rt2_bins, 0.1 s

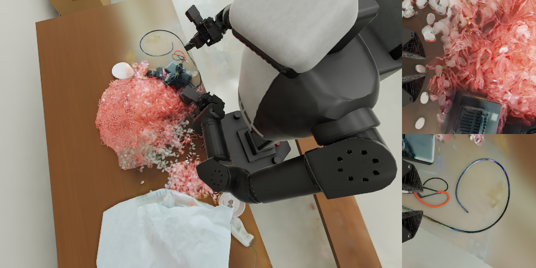R 134 -553 113, 36 -53 -77, -83 -56 0, 25. L 218 -192 22, 29 -30 -91, -72 -69 0, 21. Camera 299 184 943, -9 -27 -96, -95 31 0

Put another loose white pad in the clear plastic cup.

0 128 128 128 128 128 128 182 129 128 126 128 127 128 196
